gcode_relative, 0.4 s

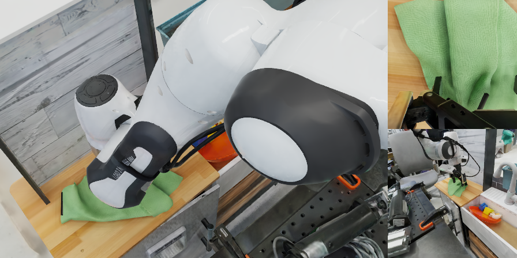R 598 208 24, 0 0 -100, -21 98 0, 88. Camera 186 321 913, 41 -31 -86, -59 -80 0

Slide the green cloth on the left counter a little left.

G91 G1 X0.3 Y-0.1 Z-10.1
